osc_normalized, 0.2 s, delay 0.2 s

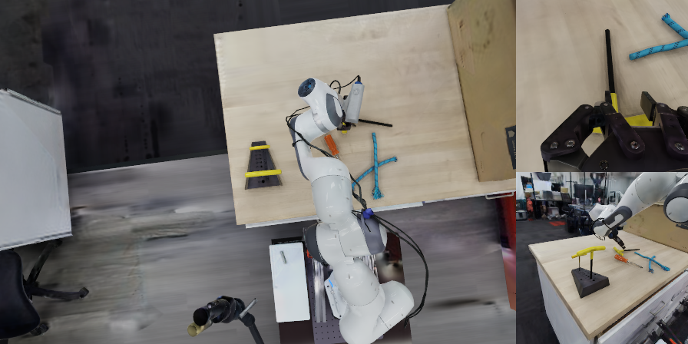R 675 -72 56, -19 -66 -73, -95 31 -4, 45. Camera 416 339 1271, 7 -1 -100, -9 -100 0

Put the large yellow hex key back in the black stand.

[0.027, 0.006, -0.023, -0.031, 0.010, 0.025, 0.00]
